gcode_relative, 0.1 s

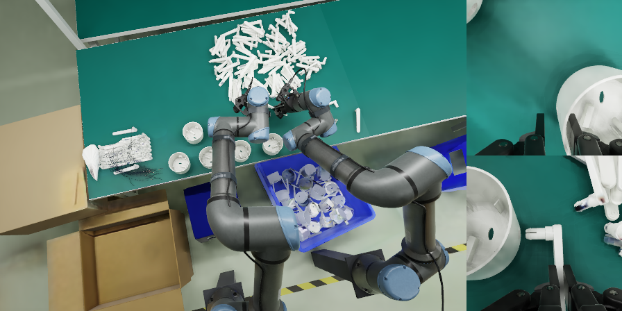R 796 -105 34, 34 36 -87, 73 -68 0, 7. L 731 16 52, 4 -4 -100, 71 -71 6, 21. Camera 287 215 1231, 26 -6 -96, -21 -98 0

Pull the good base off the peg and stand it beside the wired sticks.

T1 G91 G1 X0.0 Y0.0 Z0.0 A0.0 B0.0 C0.0 S0.0
T2 G91 G1 X0.0 Y0.0 Z0.0 A0.0 B0.0 C0.0 S18.6
